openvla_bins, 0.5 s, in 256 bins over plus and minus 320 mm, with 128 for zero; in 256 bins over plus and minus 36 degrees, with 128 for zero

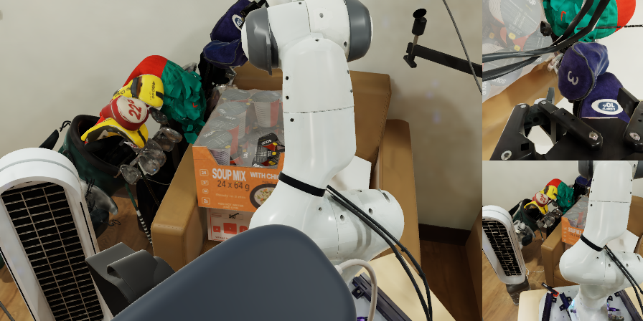R 31 -369 1435, -46 27 84, -67 -73 -13, 87. Camera 1045, 0 -75 -66

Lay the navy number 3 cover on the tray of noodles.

128 128 128 128 127 128 249
